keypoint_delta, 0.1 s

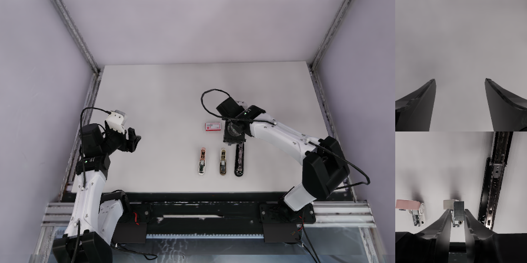R 101 840 427, -7 92 38, 99 10 -8, 12. L -284 797 436, 38 43 82, 91 0 -41, 59. Camera 957, -3 87 49, 100 3 0

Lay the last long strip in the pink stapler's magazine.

R471491477511501502501500500 L500500500504500498496500502
